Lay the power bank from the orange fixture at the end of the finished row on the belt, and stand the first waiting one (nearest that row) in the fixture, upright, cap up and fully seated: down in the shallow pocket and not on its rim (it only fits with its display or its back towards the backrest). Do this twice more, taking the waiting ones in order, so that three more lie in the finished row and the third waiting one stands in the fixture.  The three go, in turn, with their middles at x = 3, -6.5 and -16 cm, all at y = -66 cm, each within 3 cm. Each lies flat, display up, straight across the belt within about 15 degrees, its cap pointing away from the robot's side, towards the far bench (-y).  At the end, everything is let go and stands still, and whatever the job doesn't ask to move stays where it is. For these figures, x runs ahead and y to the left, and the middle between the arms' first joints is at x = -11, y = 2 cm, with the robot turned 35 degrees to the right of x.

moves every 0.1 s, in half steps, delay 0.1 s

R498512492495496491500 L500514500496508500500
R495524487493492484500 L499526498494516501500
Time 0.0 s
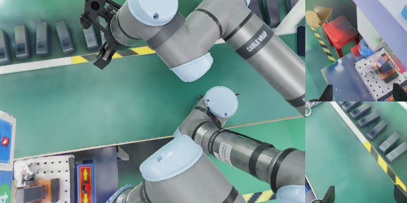C574 R467657334457588521543500590088 L393656185457588521543499590087

R488554465481482460500 L498564497485540502500
R485580448473472439500 L498596497477560504500
R485610423462460413500 L501640497469588507500
R485630404456450394500 L503674498461608509500
R484644391451446378500 L510698501459624510500
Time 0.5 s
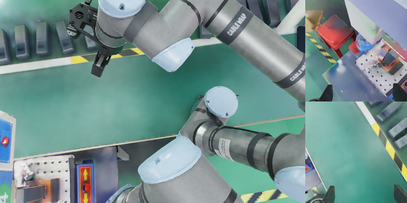C574 R465666328477597507533501594088 L393667184461589523563508577087

R484650386448442370500 L515712505458634511500
R483654385446442367483 L518720508458640511482
R481654386447442364483 L523722512461644512482
R476648389444446363483 L524720513459644513482
R472644391442448363490 L526718517455644515490
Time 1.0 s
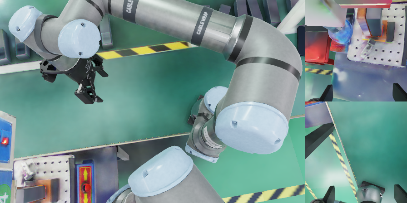C574 R462689312544588483509515598083 L395699185473593525596523516079

R450626409430466367492 L536694530442634520500
R429610424423484371500 L544672543431626529500
R398570454413522389500 L558634575415612537500
R373538478408554404500 L565604601403602544500
R359512502416576425500 L564566623401592552500
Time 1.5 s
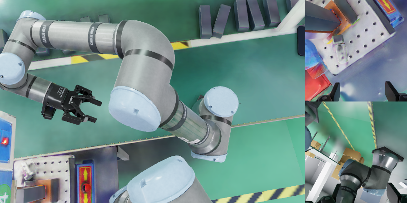C574 R454706299590531469515545588071 L400727190476596512579526444069

R350498522424590438500 L557538636403584555500
R370494528443580455500 L540510637416572559500
R390494530459566466500 L521488634430564562500
R426496525473544479500 L503474626446554562500
R454498516486528488500 L490466620459548564500
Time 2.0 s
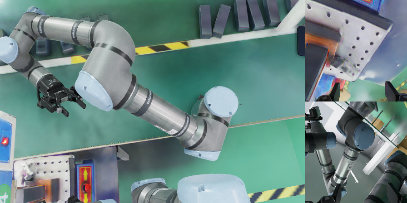C574 R435707300573485433560560553071 L407734210448584483541507409069

R474500511491514493500 L483464612470544562500
R487502505496508498500 L479464606477540560500
R493502504 L481470593483534554500
R497502502 L484474582489530548500
L490482562492524537500
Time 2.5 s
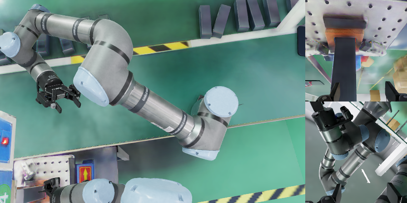C574 R430706302566479428567560544071 L403729226421560486518501402069

L493488546496518528500
L497492530497512518500
L499496517499506510500
L499498510500504507500
L499498505
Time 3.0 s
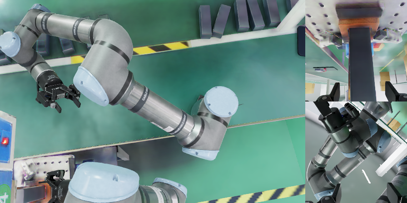C574 R430707302565479427567560543071 L402727233413548492509500400069

hold
hold
hold
hold
hold
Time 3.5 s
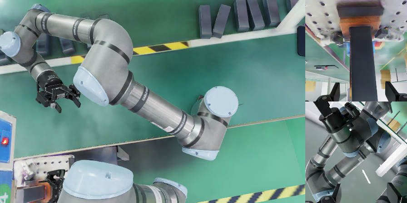C574 R430707302565479427567560544071 L402727233412547493509500400069

hold
L489506497
L479510496
L452522489
L426532486
L417536482
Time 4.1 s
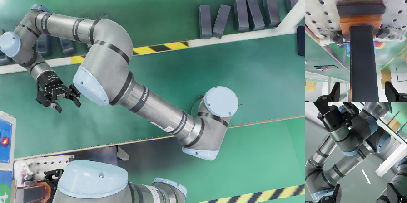C574 R430707302566479427567560544071 L400728233412547493508500400069

L415538483
L434530486
L452522489499498498500
L473512493499498498460
L487504494499498498460
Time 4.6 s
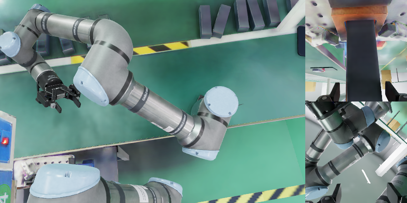C574 R430707302566479427567560544071 L389733231412547493508500400069

L495502496500498500460
L498500497
L501498497500498500460
L499500498500498500460
L499500498500500500460
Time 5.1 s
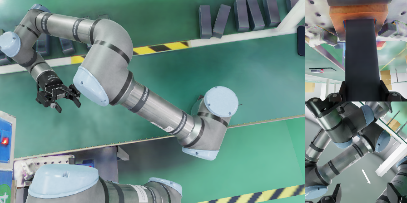C574 R430707302566479427567560544071 L388733231412547492509500400050

L499500498500500500460
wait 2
L500494500
L500490500
L502474499
L504460500
L531454505
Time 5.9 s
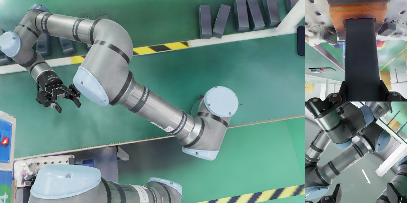C574 R430707302566479427567560544071 L388732231412547492509500400050

L560454511
L597456542490508503490
L626456572481518504490
L650454604470530508490
L667450624461540512490
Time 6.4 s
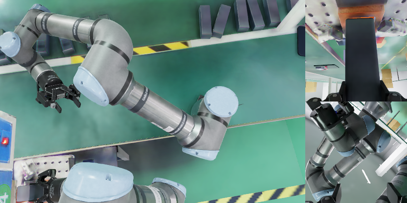C574 R430707302566479427567560544071 L398726235412546493506497400050

L676444635453550519490
L683438640451556522490
L657426655453572526490
L630416672456586528490
L610408686460604531490
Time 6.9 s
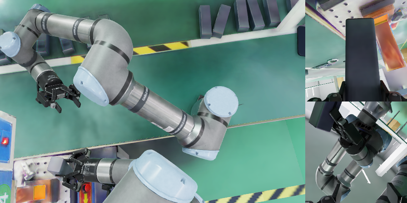C574 R430707302566479427567560544071 L422717256408538508481473406050

L599402697462616534490
L586406691467616538490
L578410682471612541490
L562426644478592537490
L550440612483572531490
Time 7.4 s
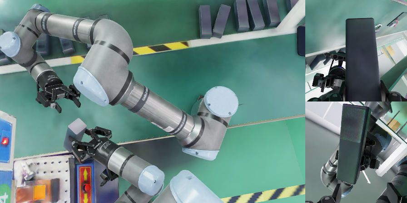C574 R430707302566479427567560544071 L435705282418530548443453432050

L533460571489546521490
L520476542494528513490
L511486522497514507490
L506492510498508504490
L503496505
